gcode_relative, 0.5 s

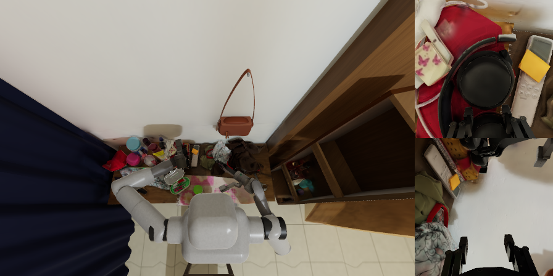R 352 -44 191, 62 71 -34, 23 26 94, 49. L 424 209 101, 36 7 -93, 19 -98 0, 38. Camera 79 17 1323, 37 1 -93, -2 -100 -2

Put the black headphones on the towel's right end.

T1 G91 G1 X0.0 Y0.0 Z0.0 A0.0 B0.0 C0.0 S49.7
T2 G91 G1 X-0.7 Y0.7 Z23.2 A0.0 B0.0 C0.0 S29.4
